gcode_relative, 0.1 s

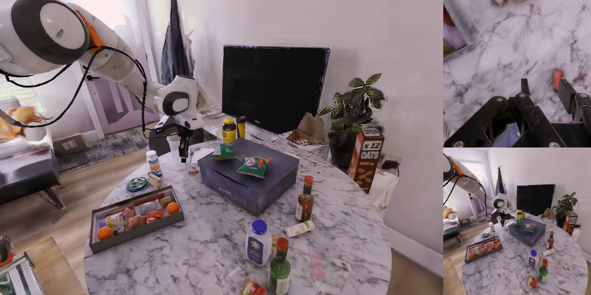R 649 240 113, -10 13 -99, 79 62 0, 38. Camera 150 -427 588, 66 59 -47, 64 -76 -6

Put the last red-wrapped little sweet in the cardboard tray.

G91 G1 X3.7 Y0.5 Z-8.4 A0.1 B-0.2 C0.1 S38.6
